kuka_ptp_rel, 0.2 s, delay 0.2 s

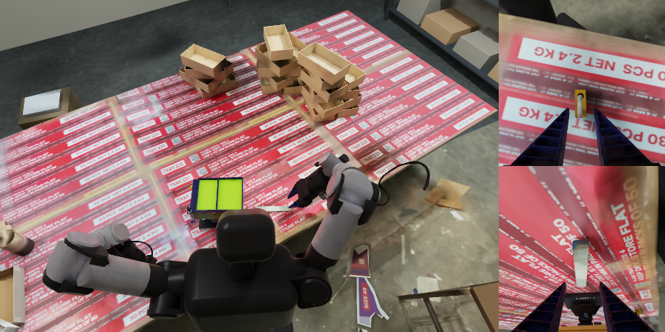R joints 33 -159 -2 -99 159 55 -33, 354 -221 72, -2 48 -87, -100 4 4, 46. L joints -10 139 -51 -131 -36 -52 68, 73 358 25, -38 -32 -87, -64 77 -1, 33. Camera -200 -37 1220, 55 -1 -83, -6 -100 -3

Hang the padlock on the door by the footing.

R: GRIP(45.9)
L: PTP_REL {A1 0.63, A2 -0.57, A3 0.03, A4 -0.46, A5 -0.74, A6 1.06, A7 -0.49}
L: GRIP(34.0)
